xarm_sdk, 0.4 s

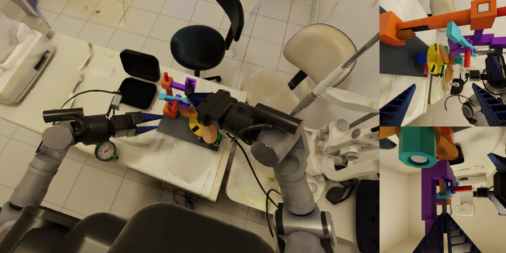R 434 86 257, 35 82 -46, -92 39 1, 8. L 350 174 173, 56 -77 -32, 10 -32 94, 103. Camera 163 0 786, 32 10 -94, 31 -95 0
right.set_servo_cartesian([434.0, 86.1, 256.7, 178.9, 62.7, -114.2])
right.set_gripper_position(65)
left.set_servo_cartesian([350.1, 174.3, 172.8, 108.6, -5.8, 34.2])
left.set_gripper_position(845)

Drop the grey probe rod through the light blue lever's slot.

right.set_servo_cartesian([434.2, 86.1, 250.7, 178.9, 62.6, -114.2])
right.set_gripper_position(0)
left.set_servo_cartesian([350.1, 174.4, 172.7, 108.6, -5.8, 34.2])
left.set_gripper_position(850)
